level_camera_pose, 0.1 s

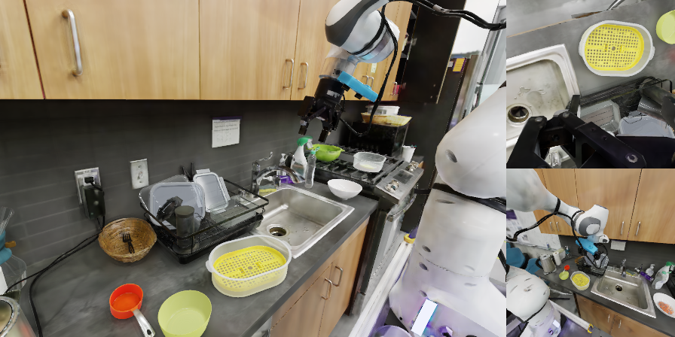R 178 133 704, -26 95 -14, -80 -30 -52, 87. Camera 547, 2 32 95, 100 -6 0
R545533426474595486420470448087

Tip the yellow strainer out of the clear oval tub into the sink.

R543544422470593478412464470079
